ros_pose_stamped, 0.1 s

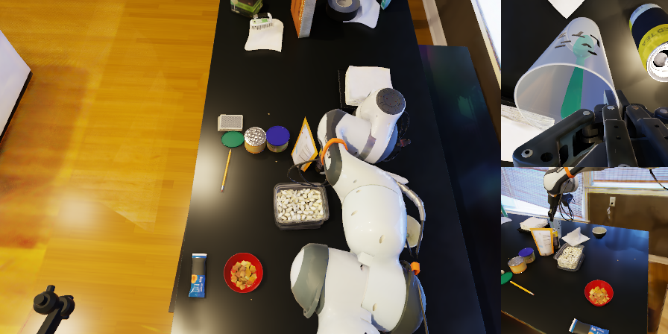R 856 -5 196, 32 9 -94, -50 86 -9, 5. Camera 183 132 1138, 44 13 -89, 29 -96 0
pose: {position: {x: 0.8563, y: -0.0048, z: 0.1962}, orientation: {x: -0.261, y: 0.950, z: -0.002, w: 0.170}}
gripper: {position: 0.0048}

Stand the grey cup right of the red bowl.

pose: {position: {x: 0.8241, y: -0.0121, z: 0.2354}, orientation: {x: -0.204, y: 0.965, z: -0.014, w: 0.161}}
gripper: {position: 0.0003}
